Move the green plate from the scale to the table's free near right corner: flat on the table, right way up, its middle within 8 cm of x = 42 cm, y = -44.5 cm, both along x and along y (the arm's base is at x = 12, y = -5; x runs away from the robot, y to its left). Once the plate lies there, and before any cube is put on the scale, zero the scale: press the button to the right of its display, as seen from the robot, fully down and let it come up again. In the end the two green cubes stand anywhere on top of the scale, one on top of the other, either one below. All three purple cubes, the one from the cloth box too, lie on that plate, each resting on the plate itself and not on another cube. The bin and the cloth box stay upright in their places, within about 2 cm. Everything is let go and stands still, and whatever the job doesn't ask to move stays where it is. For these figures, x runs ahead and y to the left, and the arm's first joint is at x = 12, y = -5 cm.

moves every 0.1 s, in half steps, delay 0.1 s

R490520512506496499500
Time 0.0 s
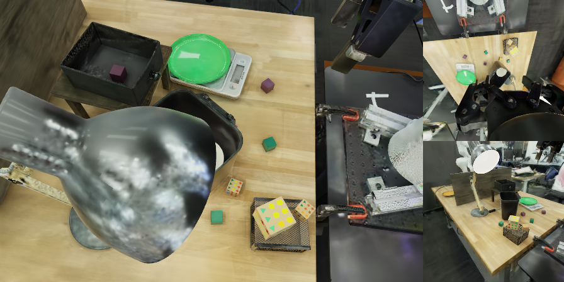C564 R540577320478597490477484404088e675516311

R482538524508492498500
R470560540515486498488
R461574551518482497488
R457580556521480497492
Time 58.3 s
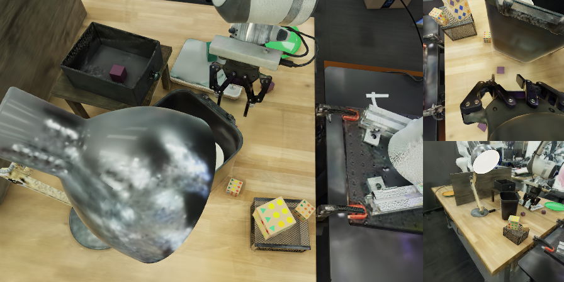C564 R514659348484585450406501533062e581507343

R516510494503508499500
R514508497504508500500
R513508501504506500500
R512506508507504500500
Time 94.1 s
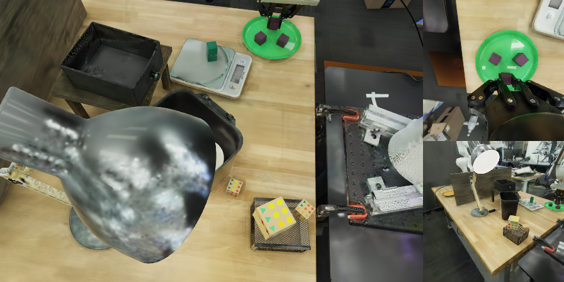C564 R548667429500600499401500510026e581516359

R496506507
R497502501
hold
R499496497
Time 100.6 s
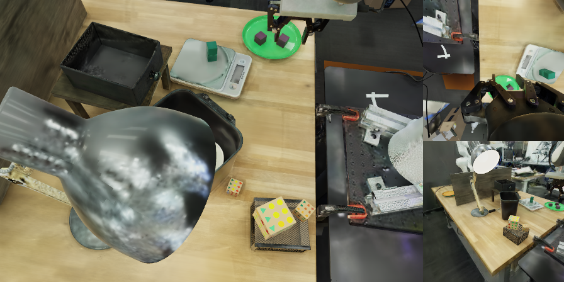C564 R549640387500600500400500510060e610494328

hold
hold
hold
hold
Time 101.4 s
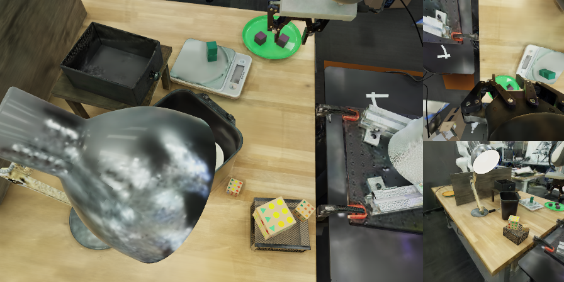C564 R549640387500600500400500510060e610494328

hold
hold
hold
hold
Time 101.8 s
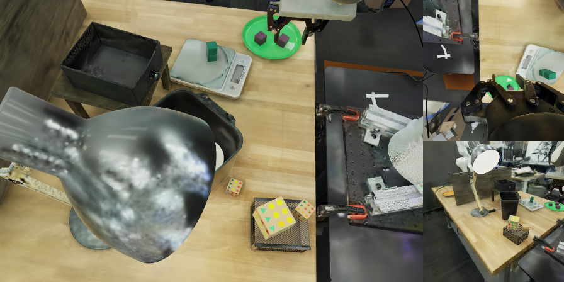C564 R549641387500600500400500510060e609494329

done
